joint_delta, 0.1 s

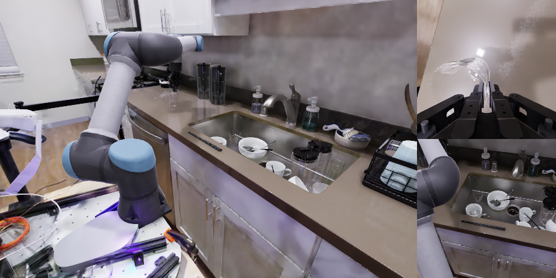R joints -140 -45 43 -80 -88 -75, 490 596 136, -13 -7 -99, 90 42 -15, 7. Camera -141 -517 426, 56 70 -45, 78 -63 0

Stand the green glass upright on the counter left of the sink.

R500503497498501500493
